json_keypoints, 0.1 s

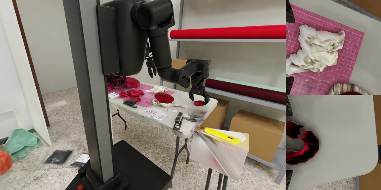R 531 -244 5, 41 -1 -91, -1 -100 0, 92. L 501 200 131, 12 -26 -96, -91 -42 0, 92. Camera -487 -668 468, 65 67 -36, 72 -70 0
{"right": {"points": [481.5, -242.9, 114.1, 531.0, -187.5, 4.4, 530.2, -299.9, 4.8]}, "left": {"points": [486.9, 231.4, 246.2, 449.9, 176.6, 131.4, 551.9, 223.4, 131.0]}}

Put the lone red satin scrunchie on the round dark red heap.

{"right": {"points": [481.5, -242.8, 114.1, 531.0, -188.9, 4.4, 530.2, -298.3, 4.8]}, "left": {"points": [486.9, 231.4, 246.2, 449.8, 176.7, 131.3, 551.9, 223.5, 131.0]}}
